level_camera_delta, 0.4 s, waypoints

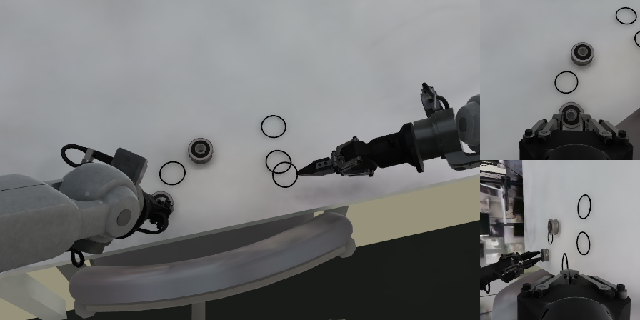R 101 1046 381, -91 41 -10, 41 91 5, 1. L -133 1058 333, 14 93 33, 92 0 -38, 27. Camera 1093, 0 93 36, 100 0 0

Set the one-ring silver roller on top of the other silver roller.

R545528506500500499499 L501506500500500499481
